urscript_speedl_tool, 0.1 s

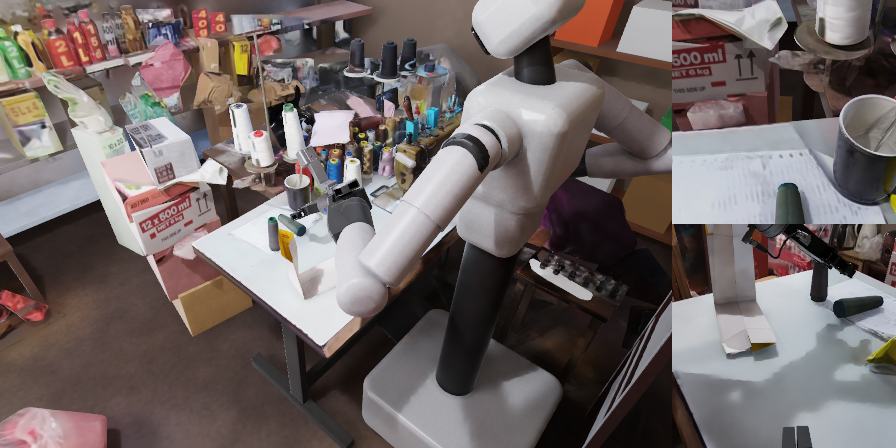R 277 732 1004, -94 24 -26, -26 0 96, 0. L -103 754 991, -52 61 60, 75 -1 66, 49. Camera 861, 0 63 78, 100 1 0

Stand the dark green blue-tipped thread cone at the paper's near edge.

speedl(in_tool([0.000, 0.000, 0.000, 0.00, 0.00, 0.00]), a=5) # right
rq_move(255) # right
speedl(in_tool([0.089, 0.022, 0.037, 0.06, -1.07, -0.18]), a=5) # left
rq_move(93) # left
